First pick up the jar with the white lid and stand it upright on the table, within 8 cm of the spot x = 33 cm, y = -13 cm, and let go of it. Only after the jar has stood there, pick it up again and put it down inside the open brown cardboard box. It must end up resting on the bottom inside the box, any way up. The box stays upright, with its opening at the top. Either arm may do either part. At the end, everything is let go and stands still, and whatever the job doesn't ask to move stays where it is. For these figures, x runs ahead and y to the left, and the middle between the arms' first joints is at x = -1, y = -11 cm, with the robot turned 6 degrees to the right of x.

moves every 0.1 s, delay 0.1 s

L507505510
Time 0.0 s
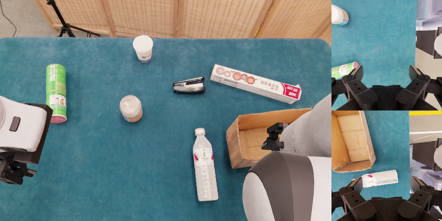C568 R551636268499600497494497400085e547548153 L429631277498600501491500400085e422549158

L514509519
L527519536
L539527550
L548537561497499499500
L552543567496498498500
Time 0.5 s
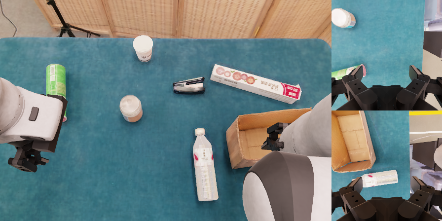C568 R551636268499600497494497400085e547548153 L435634285497600504490504401085e423546167

L552549570496498498500
L550552570496498498500
L549555568496498498500
L547558566496498498500
L543561561497498498500
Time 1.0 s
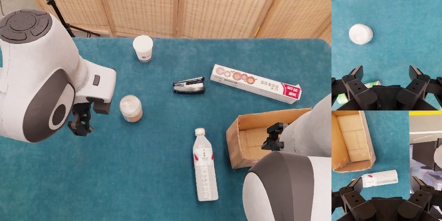C568 R551636268499600497494497400085e547548153 L452650307499600502490502401085e427541198

L539563557497498499500
L531560548
L525556541
L519546532
L514537525
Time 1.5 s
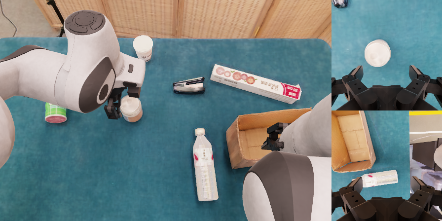C568 R551636268499600497494497400085e547548153 L464671323501600499490499400085e432547226

L509524518
L505513513
L503506509
L502503507
L501503505
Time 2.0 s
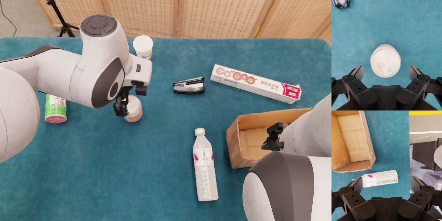C568 R551636268499600497494497400085e547548153 L467677327501600499490499400085e433551234

L501504504
L501505503
L501504502
L500503502
L500501501
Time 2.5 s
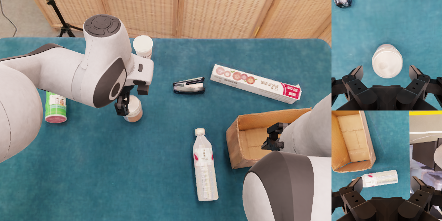C568 R551636268499600497494497400085e547548153 L467678328500600499491499400085e434551235

hold
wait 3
L500507497
L500514495
L500524495
L500531495
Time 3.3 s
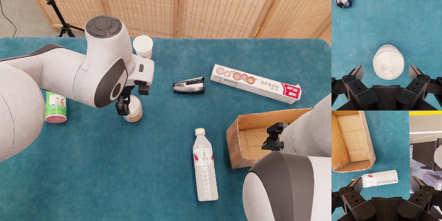C568 R551636268499600497494497400085e547548153 L467680329500600500491500400085e434552236

L499532495
L499531495
L499525496
L499519496
L499511497
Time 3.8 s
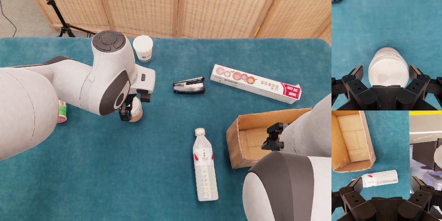C568 R551636268499600497494497400085e547548153 L468690328500600499491499400085e435556241

L499505497
L499501497
L498500497
L498500497
L498500497
L499500497
L499500497
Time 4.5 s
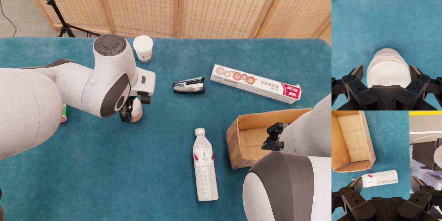C568 R551636268499600497494497400085e547548153 L468693328500600499491499400085e435557243

L499499498
L499498498
L499498499
L500498499
L500498499
L500498499
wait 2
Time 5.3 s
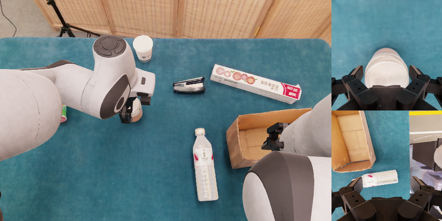C568 R551636268499600497494497400085e547548153 L467693327500600499491499400085e435557242

L500500500500500500465
L500500500500500500465
L500500500500500500468
L500500500500500500478
L500500500500500500482
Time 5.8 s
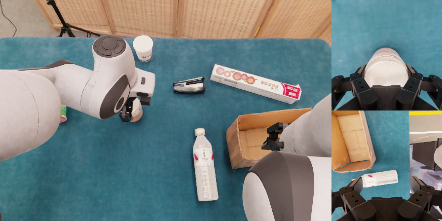C568 R551636268499600497494497400085e547548153 L467692327500600500491499400068e435556242

L500500500500500500482
L500501500500500500482
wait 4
L500488499
L501475497
L508462480
L514452463
L522458441
L527468426
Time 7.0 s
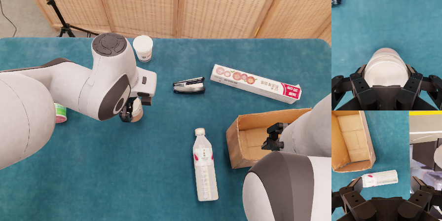C568 R551636268499600497494497400085e547548153 L469685324499600501491501400068e435552236

L529481416
L528489414
L526494418
L525496424
L522502436501498498490
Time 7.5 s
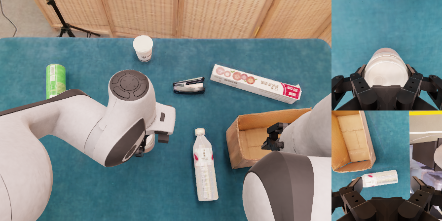C568 R551636268499600497494497400085e547548153 L480681295498600499490499401068e436544218

L519508445501498498490
L514516462501498497490
L510522475500498497490
L507521488500498498490
L506520497
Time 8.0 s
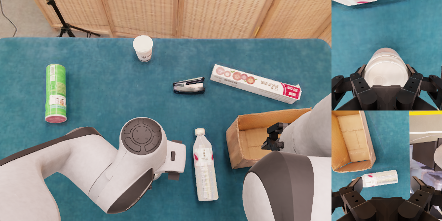C568 R551636268499600497494497400085e547548153 L486687276498600501490500400068e436543211

L506518502
L507517504
L506512505
L505508506
L505504507
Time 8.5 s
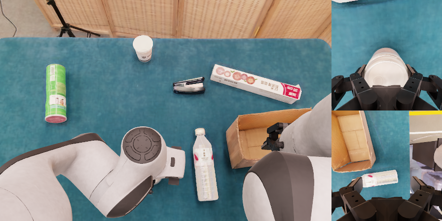C568 R551636268499600497494497400085e547548153 L486692275499600500491500400068e438544215

L505501507
L505502507
L504502507
L504502507
L504501506
L503501504
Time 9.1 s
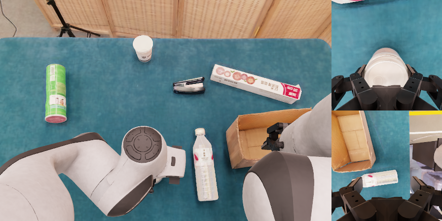C568 R551636268499600497494497400085e547548153 L487692275499600501492501400068e438544216

L501501502
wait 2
L499501499
L499501499
L499501499
L499501499
L499501499
L499501499
L499501499
L499501499
L499501499499501500517
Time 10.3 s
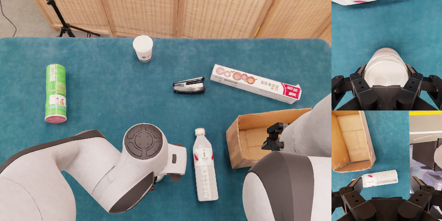C568 R551636268499600497494497400085e547548153 L487692277500600501492501400068e439545217

L499501499499501500517
L499501499499501500517
L500500499500501500509
L501497500
L502496501
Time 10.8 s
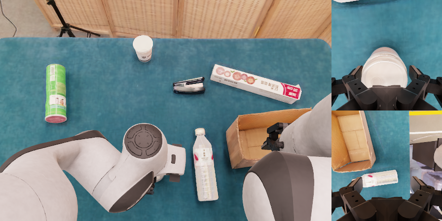C568 R551636268499600497494497400085e547548153 L487694276499600499492499400085e439545218

L502496501
L501496500
L500497500
L499497499
L499497499
L499484499
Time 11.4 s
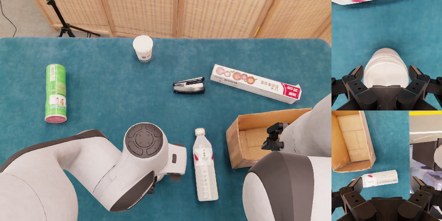C568 R551636268499600497494497400085e547548153 L487693277500600500491500400085e439545217

L499472498
L494449497
L491431497
R488504502 L473423497
R476508503 L457423496
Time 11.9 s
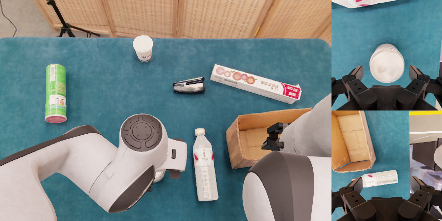C568 R551636268499600497494497400085e547548153 L486681277499600500490500400085e435542206

R455516506 L438435495
R438524508 L424448494
R428532509501501500500 L416462491499498497500
R425537510 L414471490499498497500
R426541510 L415475490
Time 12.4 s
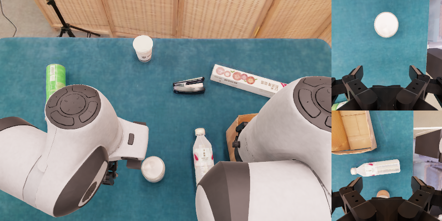C568 R534640270500600499496499400085e547546156 L463657279498600500491500400085e424542180

R428543510 L415477491
R430547511 L423479492
R431549511499502501500 L430481492
R433552512 L446486493
R434553512498502501500 L458490494
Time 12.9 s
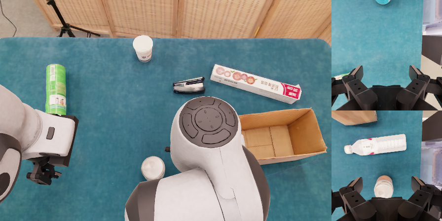C568 R508655273501600501496501400085e544542170 L432648278500600500492500400085e420545166

R443552511498502502500 L476496494
R451551511498502501500 L488500495
R465544510 L495502496
R473538510 L497503497
R483526508 L497503497
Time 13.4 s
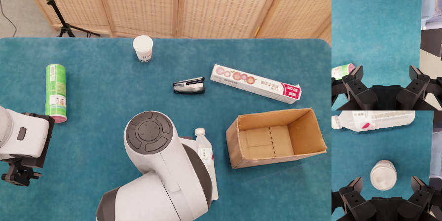C568 R490671274500600501496501400085e539541190 L425645277500600501492501400085e420547162

R490516507 L498503497
R494508506 L498503498
R496504506 L499502499
R498503505
R498504504
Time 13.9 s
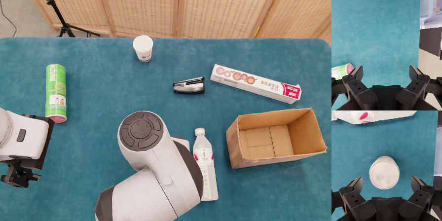C568 R487675276500600500495500400085e538541197 L424646276500600500492500400085e420547162

R499504502
R500503501
R500502501
hold
hold
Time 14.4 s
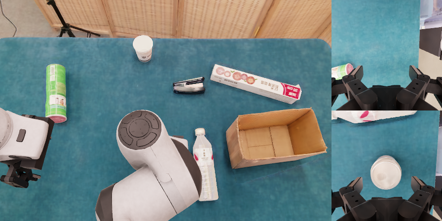C568 R487677276500600500494500400085e538542199 L424646276500600500492500400085e420547162

hold
hold
R501508499
R501517500
R501527500
R502535499
